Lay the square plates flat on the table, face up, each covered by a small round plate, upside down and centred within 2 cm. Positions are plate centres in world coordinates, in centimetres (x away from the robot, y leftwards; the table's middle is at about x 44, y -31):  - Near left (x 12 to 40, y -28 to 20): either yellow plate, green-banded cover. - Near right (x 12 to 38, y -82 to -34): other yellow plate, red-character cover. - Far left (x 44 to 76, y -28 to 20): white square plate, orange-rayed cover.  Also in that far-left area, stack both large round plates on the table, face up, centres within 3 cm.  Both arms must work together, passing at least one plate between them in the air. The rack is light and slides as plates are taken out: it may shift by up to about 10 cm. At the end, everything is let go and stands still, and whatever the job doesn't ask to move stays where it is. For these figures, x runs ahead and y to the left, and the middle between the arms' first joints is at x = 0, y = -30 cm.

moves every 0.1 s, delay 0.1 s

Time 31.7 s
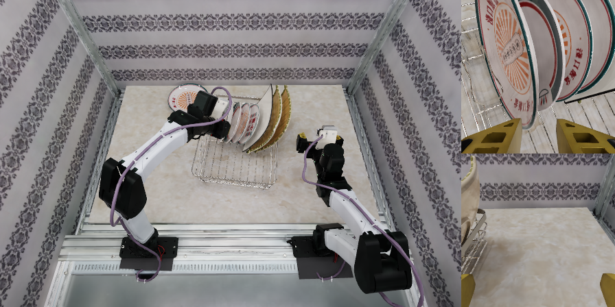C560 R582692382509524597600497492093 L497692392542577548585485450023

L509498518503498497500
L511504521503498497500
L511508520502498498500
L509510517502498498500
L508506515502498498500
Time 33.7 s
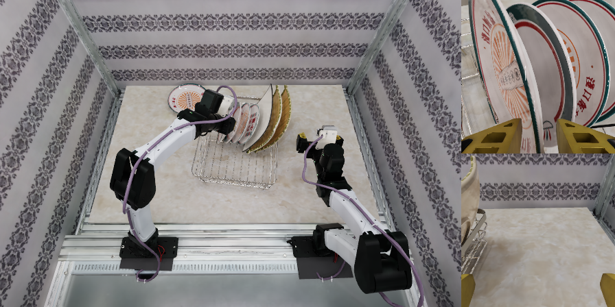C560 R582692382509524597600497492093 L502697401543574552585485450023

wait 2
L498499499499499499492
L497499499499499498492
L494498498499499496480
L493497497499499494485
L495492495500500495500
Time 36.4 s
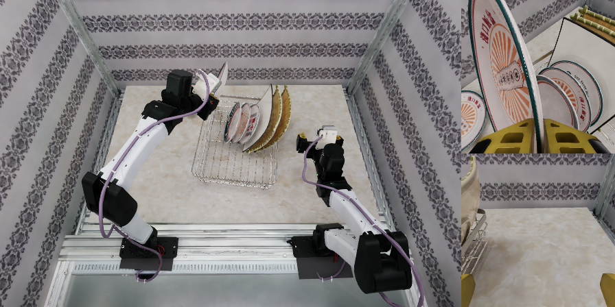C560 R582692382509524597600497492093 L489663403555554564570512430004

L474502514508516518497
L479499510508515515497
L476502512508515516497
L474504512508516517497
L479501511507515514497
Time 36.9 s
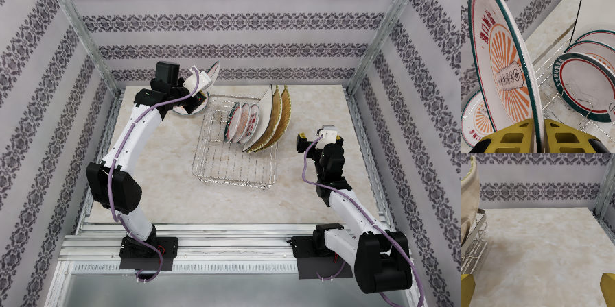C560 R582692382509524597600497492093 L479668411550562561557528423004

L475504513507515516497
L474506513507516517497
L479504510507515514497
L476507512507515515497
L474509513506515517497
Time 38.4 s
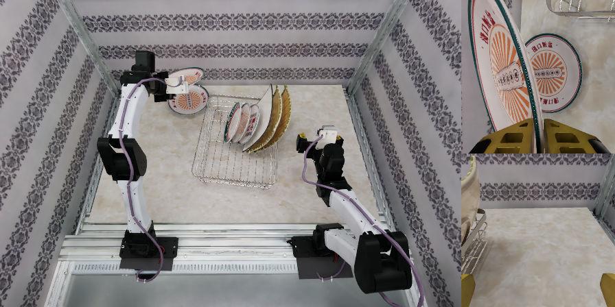C560 R582692382509524597600497492093 L449686433531576557502559419004

L482516513504509513497
L483518515505509513497
L487524518506509513497
L490529521507508512497
L495532520506507510497
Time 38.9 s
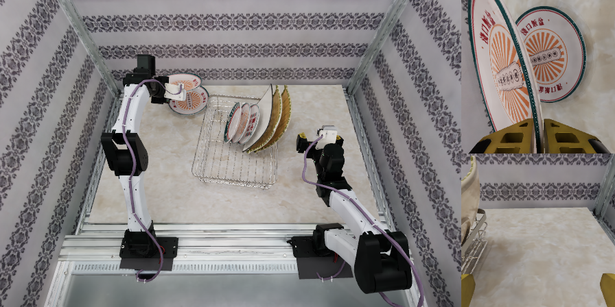C560 R582692382509524597600497492093 L444697438524580556485560421004

L500532517505506507497
L504528515505505505497
L504516510504504503497
L505511509505503502497
L508508508505503502497
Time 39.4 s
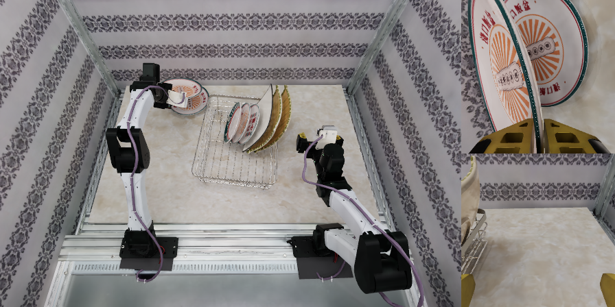C560 R582692382509524597600497492093 L442708442520580556480560422004

L509511507504503501497
L509511505503503501497
L508511505502503501497
L506510504502503501497
L506510504502503501497
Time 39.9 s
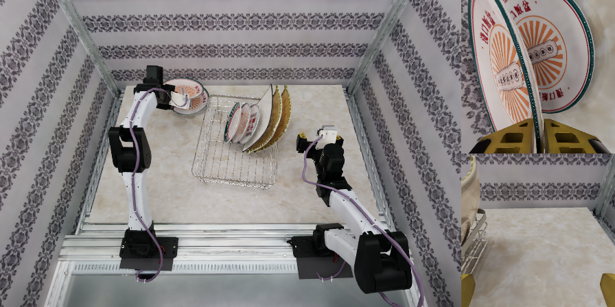C560 R582692382509524597600497492093 L444711444519579558478561423004

L507510503502503501497
L507509503502503500497
L506508502501503500497
L505506501501503500497
L505503501501503500497
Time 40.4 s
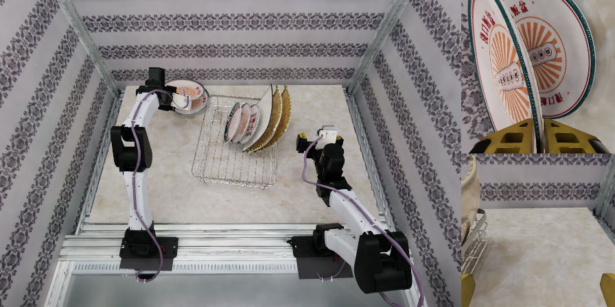C560 R582692382509524597600497492093 L445714444519579558478561424004

L505502501502503500497
L505501501502503500497
L504501501502503500497
L504501500
L504500500
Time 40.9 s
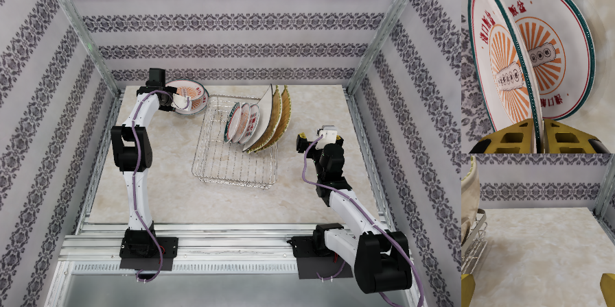C560 R582692382509524597600497492093 L445715445519579558477561424004

L504498500
L503496500
L502496500
L501497499
L501497499
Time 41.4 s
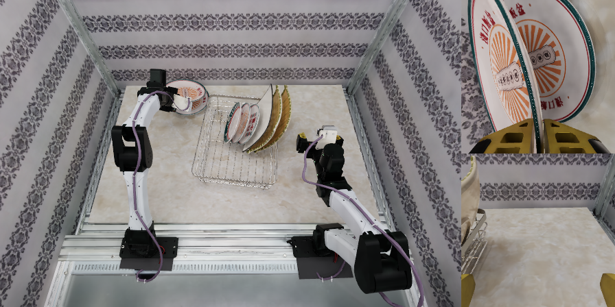C560 R582692382509524597600497492093 L446715445520579558476562425004

L501497499
L500496499
L500496500
L499496500
L499496500
L499497500
L499497500
L499497500
L499497500
L499497500
L499497500
L500497500
L506509505497497499497
L512521510495495498497
L511521509495495499497
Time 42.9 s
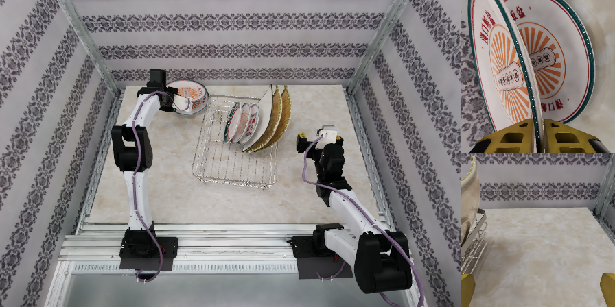C560 R582692382509524597600497492093 L447714446521578559477563426004

L508526505493496499497
L502528498492496501497
L496523499493496501497
L496520499495496501497
L494519500495496501497
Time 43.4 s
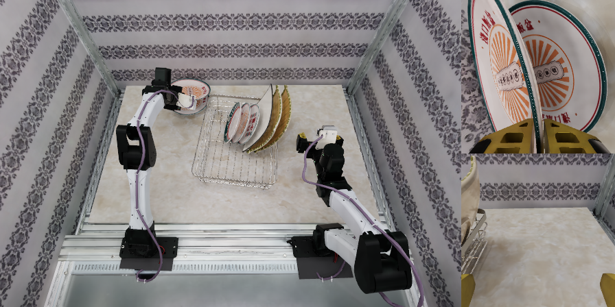C560 R582692382509524597600497492093 L451716447522579558478562425004

L496519499495496501514
L496516499496497501506
L498511497498498501517
L498509497499499501510
L499511497499500501508
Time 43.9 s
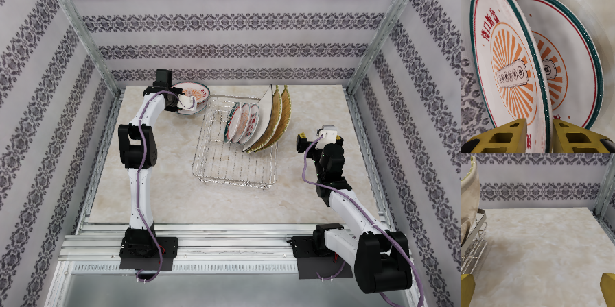C560 R582692382509524597600497492093 L450720448520580556480559422023

L498513496
L498522495499500500505
L498529494499500500505
L497522488
L497509485
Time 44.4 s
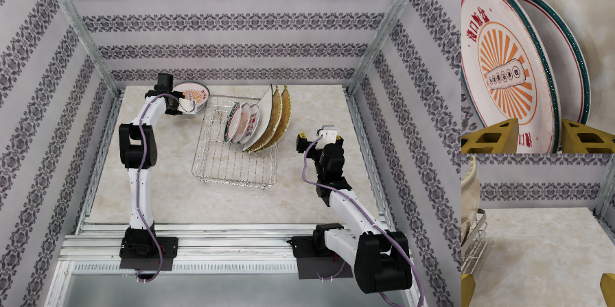C560 R582692382509524597600497492093 L449728445519582554480557420028

L495488481
L495467479504499498500
L496448478503498495500
L496429482504496493500
L499422480504494490500
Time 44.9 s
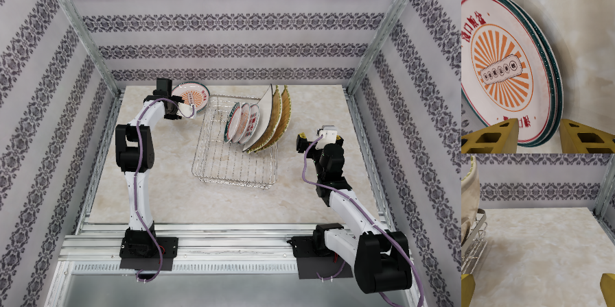C560 R582692382509524597600497492093 L449720441520580557482560422028

L503423475502493488500
L512433466501493485500
L519443459500492484500
L527460454499492484500
L532476451498493484500
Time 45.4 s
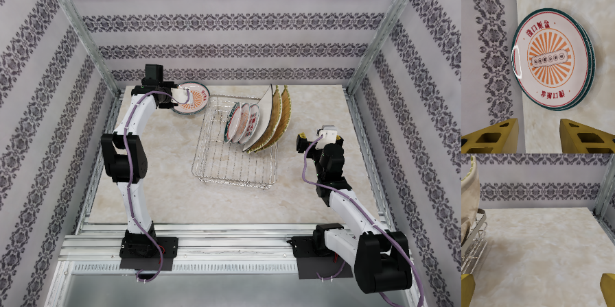C560 R582692382509524597600497492093 L450694434523572566501567426028

L536486455498494485500
L534488460500493485500
L530484464503491486500
L529481464505490486500
L520482474506492489500
